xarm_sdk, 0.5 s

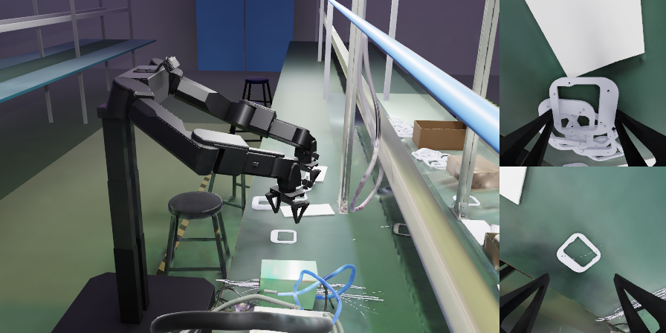R 525 -243 85, 0 0 -100, 71 -70 0, 99. L 576 236 17, -7 2 -100, 86 -50 -7, 86. Camera 560 -1766 809, -10 93 -34, 99 10 0
right.set_servo_cartesian([524.9, -242.6, 84.8, 179.9, -0.1, 45.3])
right.set_gripper_position(839)
left.set_servo_cartesian([576.4, 236.2, 16.6, -176.1, 0.9, 59.9])
left.set_gripper_position(728)

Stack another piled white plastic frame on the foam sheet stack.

right.set_servo_cartesian([523.5, -242.0, 82.8, 180.5, 0.0, 45.1])
right.set_gripper_position(850)
left.set_servo_cartesian([576.8, 242.0, 16.8, -175.8, 0.3, 60.1])
left.set_gripper_position(666)
